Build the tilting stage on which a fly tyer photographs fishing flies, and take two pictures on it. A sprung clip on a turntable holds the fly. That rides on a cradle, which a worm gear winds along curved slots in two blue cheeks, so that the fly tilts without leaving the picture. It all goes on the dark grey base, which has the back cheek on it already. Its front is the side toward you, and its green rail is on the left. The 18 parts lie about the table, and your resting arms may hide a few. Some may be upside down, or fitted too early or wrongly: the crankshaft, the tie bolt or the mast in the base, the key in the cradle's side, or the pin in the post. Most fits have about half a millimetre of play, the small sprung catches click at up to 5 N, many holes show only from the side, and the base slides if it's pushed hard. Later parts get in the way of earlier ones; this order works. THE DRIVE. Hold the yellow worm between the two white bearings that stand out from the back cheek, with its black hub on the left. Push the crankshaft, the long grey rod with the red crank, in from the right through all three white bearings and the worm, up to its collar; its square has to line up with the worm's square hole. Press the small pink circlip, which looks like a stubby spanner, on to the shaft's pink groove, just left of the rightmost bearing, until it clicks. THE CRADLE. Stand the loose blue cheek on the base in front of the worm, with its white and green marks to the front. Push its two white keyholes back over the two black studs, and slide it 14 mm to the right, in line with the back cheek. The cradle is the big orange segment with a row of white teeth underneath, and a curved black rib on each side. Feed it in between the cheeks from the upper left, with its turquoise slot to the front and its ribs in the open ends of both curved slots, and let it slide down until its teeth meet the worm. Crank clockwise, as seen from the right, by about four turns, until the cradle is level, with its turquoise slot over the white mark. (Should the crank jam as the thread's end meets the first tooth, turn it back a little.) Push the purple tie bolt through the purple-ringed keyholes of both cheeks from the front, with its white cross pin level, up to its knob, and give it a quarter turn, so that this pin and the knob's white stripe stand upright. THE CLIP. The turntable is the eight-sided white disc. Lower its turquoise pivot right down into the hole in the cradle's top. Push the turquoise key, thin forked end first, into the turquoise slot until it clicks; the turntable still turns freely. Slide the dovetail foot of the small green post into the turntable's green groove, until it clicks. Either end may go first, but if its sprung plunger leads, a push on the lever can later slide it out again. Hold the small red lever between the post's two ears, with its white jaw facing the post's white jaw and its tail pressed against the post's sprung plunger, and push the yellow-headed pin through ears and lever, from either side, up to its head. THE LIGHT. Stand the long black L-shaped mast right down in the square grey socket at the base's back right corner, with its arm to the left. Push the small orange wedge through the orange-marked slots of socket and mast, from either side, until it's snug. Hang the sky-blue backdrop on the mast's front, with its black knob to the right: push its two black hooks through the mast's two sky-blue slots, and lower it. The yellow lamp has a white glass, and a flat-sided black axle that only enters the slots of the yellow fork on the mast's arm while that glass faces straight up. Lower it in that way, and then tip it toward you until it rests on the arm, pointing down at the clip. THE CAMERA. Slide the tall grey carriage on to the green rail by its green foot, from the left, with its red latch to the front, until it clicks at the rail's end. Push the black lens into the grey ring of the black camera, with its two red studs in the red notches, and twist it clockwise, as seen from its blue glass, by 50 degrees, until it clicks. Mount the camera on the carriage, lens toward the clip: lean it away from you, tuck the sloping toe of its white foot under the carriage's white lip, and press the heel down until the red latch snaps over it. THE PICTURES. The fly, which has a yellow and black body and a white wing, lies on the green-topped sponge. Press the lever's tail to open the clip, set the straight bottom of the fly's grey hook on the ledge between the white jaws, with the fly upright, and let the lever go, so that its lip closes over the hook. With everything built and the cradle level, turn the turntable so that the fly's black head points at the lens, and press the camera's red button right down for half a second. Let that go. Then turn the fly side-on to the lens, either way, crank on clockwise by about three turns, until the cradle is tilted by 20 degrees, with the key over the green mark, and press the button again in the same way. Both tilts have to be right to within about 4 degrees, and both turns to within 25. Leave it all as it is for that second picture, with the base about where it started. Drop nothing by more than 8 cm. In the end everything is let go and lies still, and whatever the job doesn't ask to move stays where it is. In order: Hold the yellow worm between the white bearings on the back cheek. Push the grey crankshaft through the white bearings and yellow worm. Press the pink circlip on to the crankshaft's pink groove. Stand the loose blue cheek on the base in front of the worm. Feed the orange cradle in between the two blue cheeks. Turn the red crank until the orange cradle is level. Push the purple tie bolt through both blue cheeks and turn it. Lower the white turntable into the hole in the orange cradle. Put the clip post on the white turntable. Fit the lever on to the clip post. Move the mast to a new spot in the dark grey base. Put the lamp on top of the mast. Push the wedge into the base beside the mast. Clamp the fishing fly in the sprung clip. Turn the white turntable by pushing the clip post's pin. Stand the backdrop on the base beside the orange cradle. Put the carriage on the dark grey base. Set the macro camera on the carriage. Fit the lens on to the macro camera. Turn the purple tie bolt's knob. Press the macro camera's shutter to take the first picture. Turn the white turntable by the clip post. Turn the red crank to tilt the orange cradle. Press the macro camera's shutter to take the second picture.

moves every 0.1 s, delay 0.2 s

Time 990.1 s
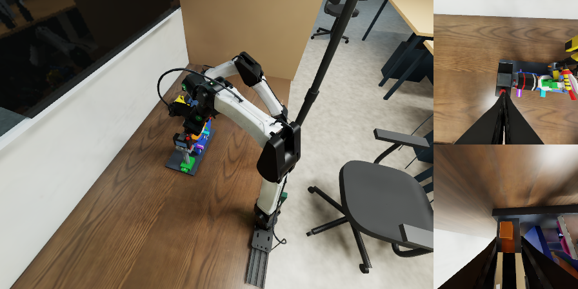C551 R466684431471574439591501458035 L472631369451587511525502597000

R500500500500500500512
R497496500
R497495500
R497496500
R499491504
R501486508
R503477515
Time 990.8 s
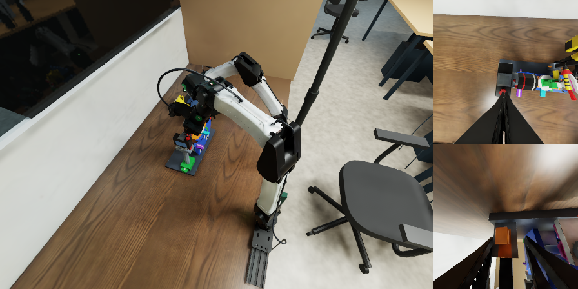C551 R467686431473575439591499458049 L472631369451587511525502597000

R505469521501500503500
R509463525502499504500
R513460529504499504500
R523465529507498504486
R533470529510497504486
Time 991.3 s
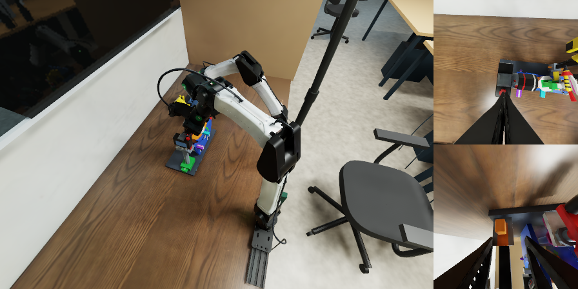C551 R471681435478576438591494460050 L472631369451587511525502597000

R529474523510497504493
R526484522511496504493
R528492519509495503493
R531495519509496501500
R520491518507497503500
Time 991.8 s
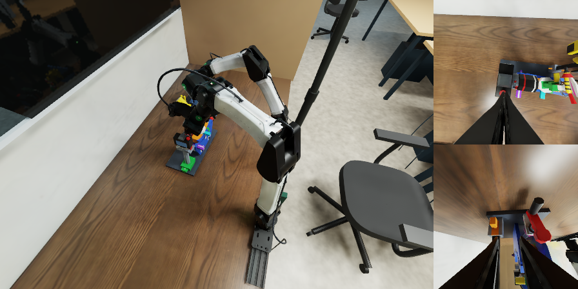C551 R483678440482581443593494463031 L472631369451587511525502597000

R514493513507497504500
R511496510506497504500
R511498509506498504500
R507495510506498504500
R504493510505499505500
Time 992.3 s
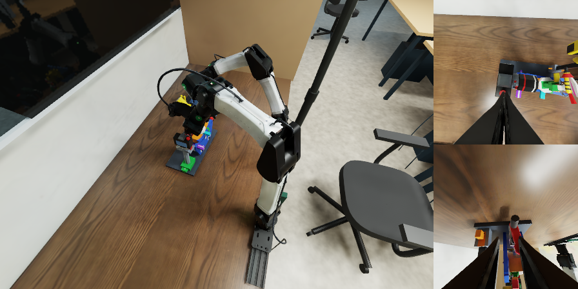C551 R491682442488583446594492467031 L472631369451587511525502597000

R501493509505499505500
R500495507505500505500
R499495506504500505500
R500495505504500505500
R499493505504500505500
